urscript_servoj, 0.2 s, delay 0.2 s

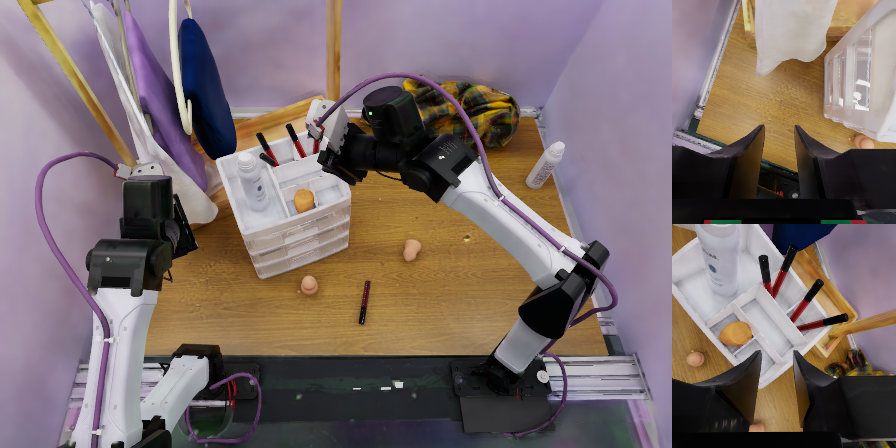R joints 44 97 106 -37 -13 -30, 334 51 336, 45 76 -47, 89 -31 34, 33. L joints -3 52 70 -66 -17 -18, 209 335 263, 66 26 -71, 36 -93 0, 32. Camera -160 45 958, 50 -1 -87, -1 -100 0
servoj([0.7762, 1.6931, 1.8436, -0.6440, -0.2248, -0.5308]) # right
rq_move(157) # right
servoj([-0.0568, 0.9006, 1.2244, -1.1456, -0.2918, -0.3105]) # left
rq_move(160) # left

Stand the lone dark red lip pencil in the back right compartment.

servoj([0.8626, 1.6194, 1.6917, -0.8746, -0.2324, -0.8758]) # right
rq_move(140) # right
rq_move(161) # left
